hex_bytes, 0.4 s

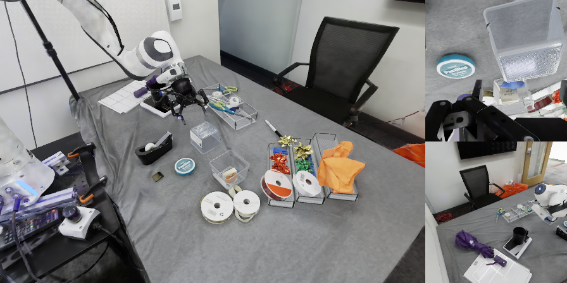R -97 507 680, 34 76 -55, 91 -12 39, 88. Camera 620, -4 67 74, 100 6 0

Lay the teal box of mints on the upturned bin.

5C368C95DA6CB3ED0A000
